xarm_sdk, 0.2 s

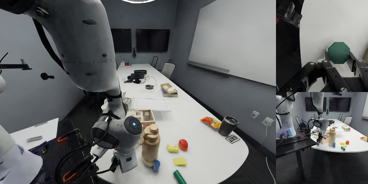R 310 -142 38, -14 30 -94, 90 44 0, 38. Camera 221 -412 597, 62 64 -45, 72 -70 -1
arm.set_servo_cartesian([310.2, -141.7, 37.9, 179.8, -19.5, 116.0])
arm.set_gripper_position(366)

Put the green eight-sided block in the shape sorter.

arm.set_servo_cartesian([321.5, -145.5, 114.3, 179.8, -18.2, 118.8])
arm.set_gripper_position(3)
